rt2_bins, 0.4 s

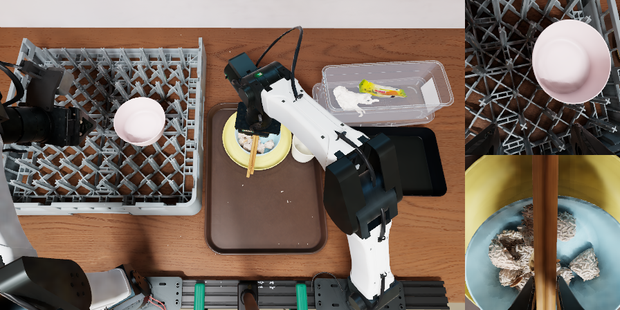R 383 -25 69, 7 -2 -100, -15 -99 0, 13. L 324 337 237, 43 -28 -86, -23 -95 20, 50. Camera 63 33 793, 33 0 -94, 1 -100 0

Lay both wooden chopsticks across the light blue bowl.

0 129 129 133 129 125 127 133 128 128 128 128 128 128 117
